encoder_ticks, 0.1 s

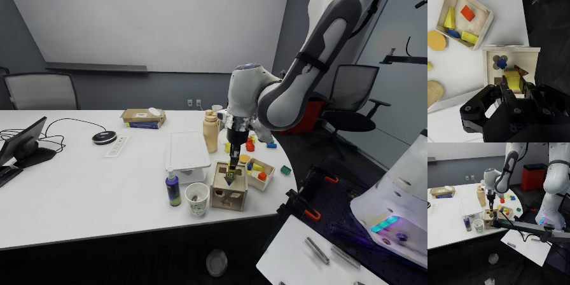R joints -8 18 22 -146 -22 162 -5, 426 144 193, 0 0 -100, -62 78 0, 29. Camera 162 524 598, 58 -59 -56, -69 -72 4
1959,2252,2303,392,1792,3886,1995,29

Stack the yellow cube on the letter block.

1959,2259,2303,397,1792,3887,1996,0
